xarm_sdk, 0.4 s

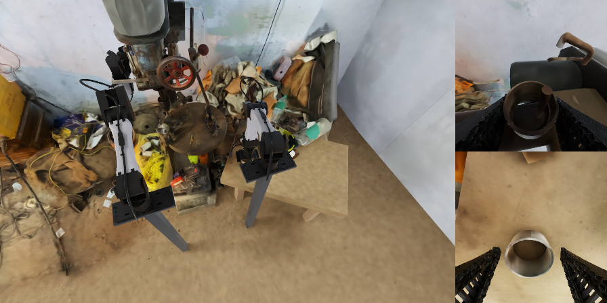R 299 -305 23, 14 -2 -99, -17 -99 -1, 92. L 741 151 611, 88 -45 13, -13 3 99, 62. Camera -341 49 1240, 51 -18 -84, -33 -94 0
right.set_servo_cartesian([299.3, -305.2, 22.9, -179.7, -8.1, -9.7])
right.set_gripper_position(831)
left.set_servo_cartesian([740.5, 151.2, 611.4, 82.3, -2.0, 63.5])
left.set_gripper_position(563)

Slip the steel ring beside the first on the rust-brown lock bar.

right.set_gripper_position(839)
left.set_servo_cartesian([740.6, 148.9, 611.3, 82.8, -1.8, 63.2])
left.set_gripper_position(194)
